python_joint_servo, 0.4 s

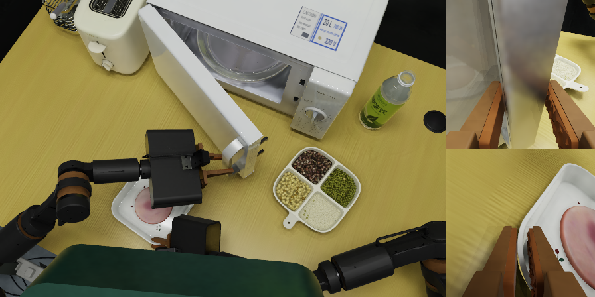R joints 150 -87 -20 105 -6 -45 -150, 196 123 23, 20 81 -55, 92 4 38, 5. L joints -105 -85 146 -125 -27 50 23, 347 -7 139, 22 -94 -27, -97 -23 1, 21. Camera 123 -21 886, 32 3 -95, 9 -100 0
right.servo_j([2.617, -1.513, -0.344, 1.840, -0.103, -0.780, -2.623])
right.gripper.move(0.005)
left.servo_j([-1.825, -1.492, 2.544, -2.186, -0.466, 0.868, 0.404])
left.gripper.move(0.021)

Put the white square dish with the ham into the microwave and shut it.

right.servo_j([2.606, -1.502, -0.352, 1.871, -0.121, -0.805, -2.619])
right.gripper.move(0.000)
left.gripper.move(0.018)
